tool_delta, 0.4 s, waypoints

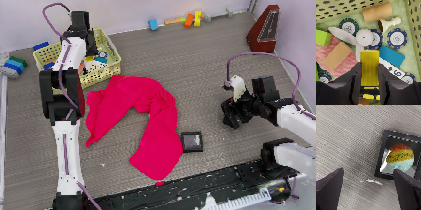R 263 904 535, -48 73 48, 70 -1 72, 72. L -271 867 791, -16 74 65, 97 0 24, 25. Camera 943, 0 84 53, 100 0 0

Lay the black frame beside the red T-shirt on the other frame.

R546430497529511468517 L481500516501497500517
